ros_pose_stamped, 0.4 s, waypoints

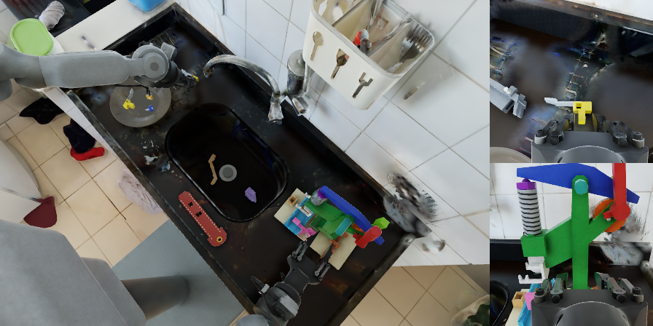R 495 -245 285, 94 10 -34, 10 -99 0, 44. L 591 443 175, 48 18 -86, 35 -94 0, 29. Camera 293 -157 1080, 23 25 -94, 73 -68 0
right_pose: {position: {x: 0.4953, y: -0.2446, z: 0.2851}, orientation: {x: -0.817, y: -0.041, z: -0.574, w: 0.031}}
right_gripper: {position: 0.0444}
left_pose: {position: {x: 0.5911, y: 0.4431, z: 0.1751}, orientation: {x: -0.949, y: -0.172, z: -0.260, w: 0.047}}
left_gripper: {position: 0.0294}

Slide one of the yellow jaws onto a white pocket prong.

right_pose: {position: {x: 0.4955, y: -0.2446, z: 0.2853}, orientation: {x: -0.818, y: -0.041, z: -0.574, w: 0.031}}
right_gripper: {position: 0.0453}
left_pose: {position: {x: 0.5897, y: 0.4456, z: 0.1745}, orientation: {x: -0.949, y: -0.173, z: -0.259, w: 0.048}}
left_gripper: {position: 0.0259}
